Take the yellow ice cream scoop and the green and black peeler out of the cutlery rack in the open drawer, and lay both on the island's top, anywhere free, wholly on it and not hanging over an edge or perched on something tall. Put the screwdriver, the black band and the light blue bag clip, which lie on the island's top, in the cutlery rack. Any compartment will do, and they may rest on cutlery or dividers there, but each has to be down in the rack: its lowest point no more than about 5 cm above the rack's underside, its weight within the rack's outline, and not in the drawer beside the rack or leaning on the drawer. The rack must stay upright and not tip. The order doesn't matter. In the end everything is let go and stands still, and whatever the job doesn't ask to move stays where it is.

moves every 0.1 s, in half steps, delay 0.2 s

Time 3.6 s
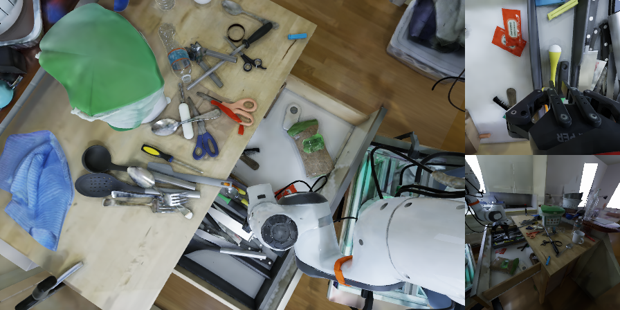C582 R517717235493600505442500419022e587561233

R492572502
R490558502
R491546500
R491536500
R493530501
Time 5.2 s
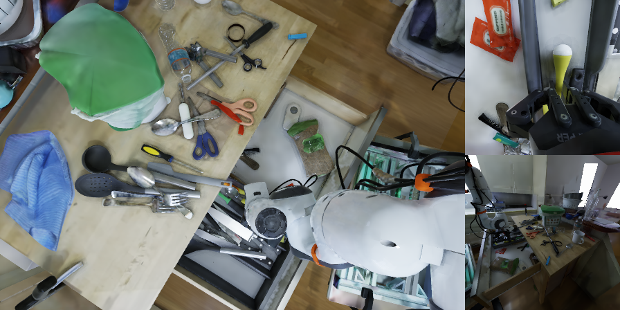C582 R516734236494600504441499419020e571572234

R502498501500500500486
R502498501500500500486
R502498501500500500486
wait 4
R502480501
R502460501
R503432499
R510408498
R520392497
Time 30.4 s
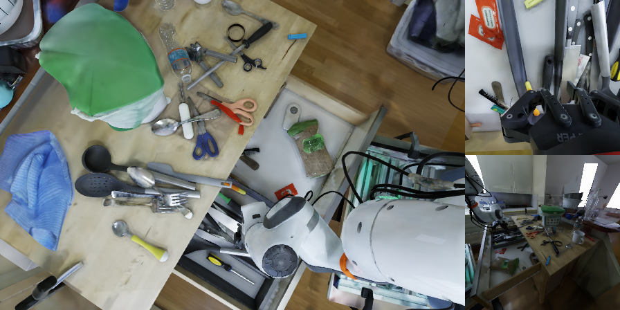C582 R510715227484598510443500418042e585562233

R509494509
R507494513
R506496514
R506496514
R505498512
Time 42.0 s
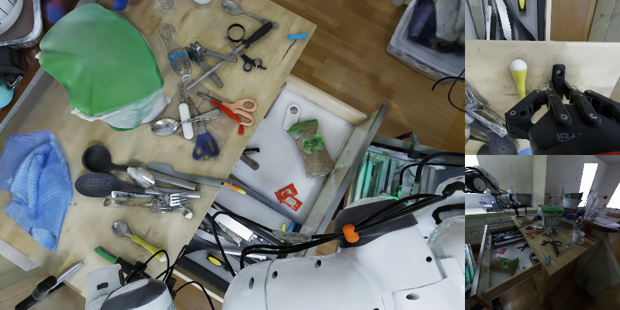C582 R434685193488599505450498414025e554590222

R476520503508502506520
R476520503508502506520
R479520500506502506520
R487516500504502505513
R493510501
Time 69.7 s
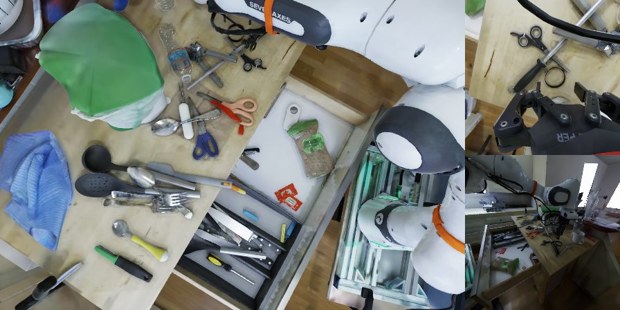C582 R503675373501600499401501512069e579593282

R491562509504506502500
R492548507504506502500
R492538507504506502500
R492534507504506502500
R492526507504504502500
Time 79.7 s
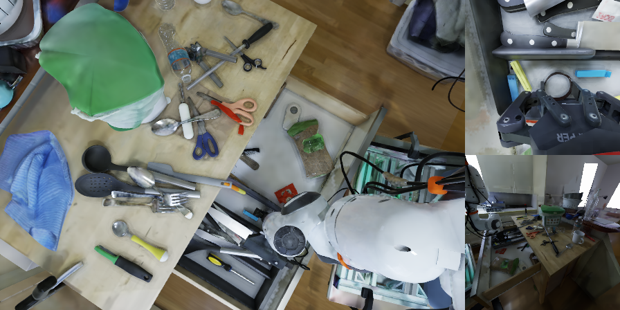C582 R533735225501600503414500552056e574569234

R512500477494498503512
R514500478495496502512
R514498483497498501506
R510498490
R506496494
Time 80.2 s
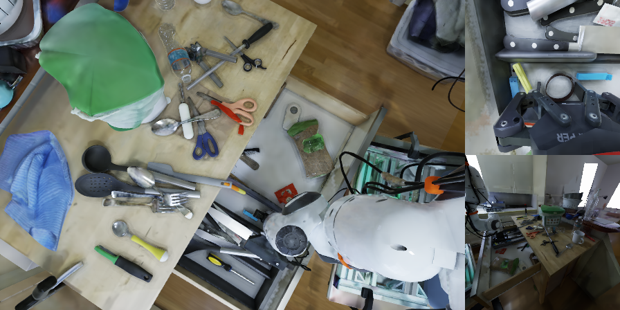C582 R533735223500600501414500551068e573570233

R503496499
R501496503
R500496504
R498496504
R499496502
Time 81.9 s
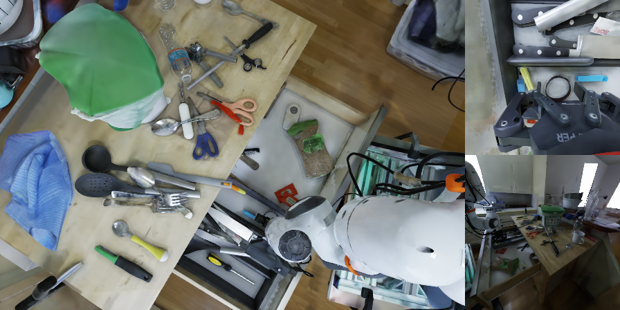C582 R533729220499600499415500552067e580565234

R502344530505494498500e697442379
R497330530505494498500e702460372
R491328525503492499500
R486332517502492501500
R487364507499494502500
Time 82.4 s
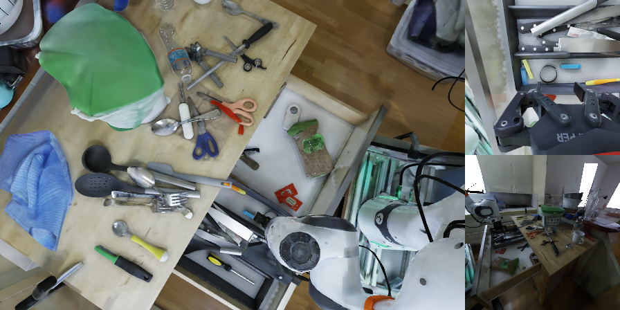C582 R530704224500600500415500553067e608555223

R489396499496494500500
R493440492494496499500
R496472486493496496500
R497492485491496495500
R496500482489496494500
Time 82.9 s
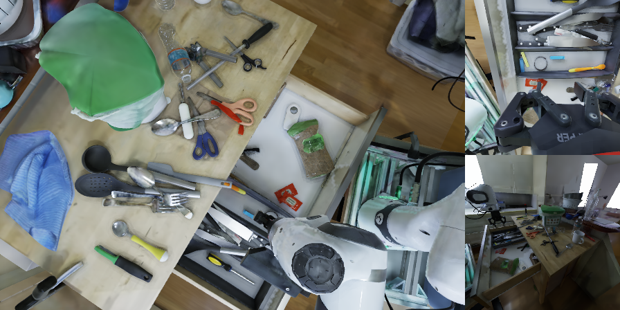C582 R528682228498600504415496552067e630555211

R496500482489494494500
R494500481491494495500
R492500485491496495500
R492502489495498497500
R494504494
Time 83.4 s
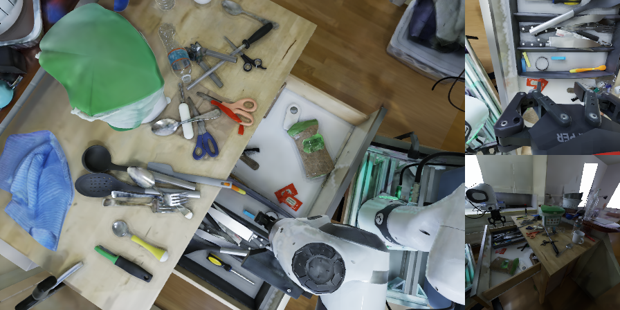C582 R529681227499600502414498551067e631555211

R496504498
hold
hold
R500498504
R502498505
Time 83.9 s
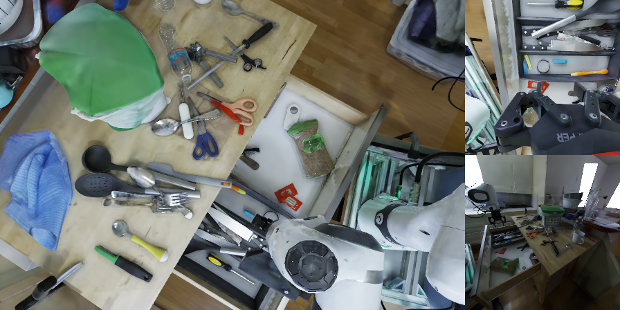C582 R528682225500600500414500550067e629555212

R502498505
R502498505
hold
hold
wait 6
R503502499
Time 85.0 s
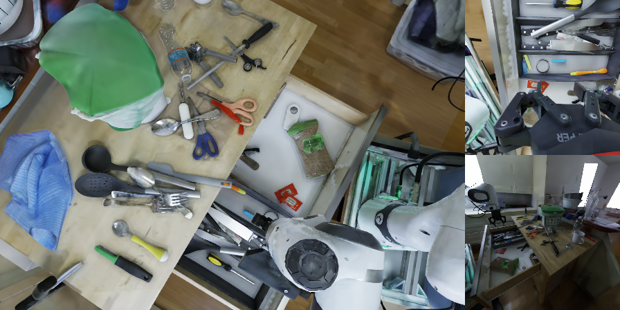C582 R528682226500600500414500551067e629555212

R504502500
R504502500
hold
hold
hold
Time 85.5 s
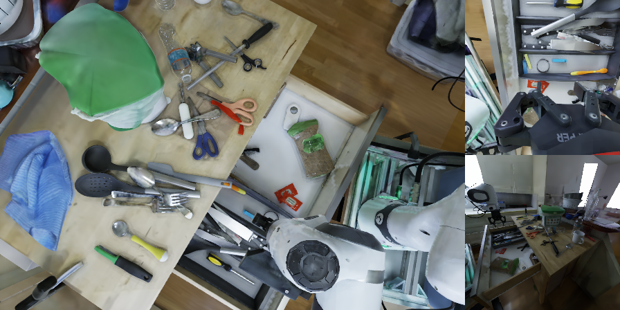C582 R528682226500600501414500551067e629555212

done
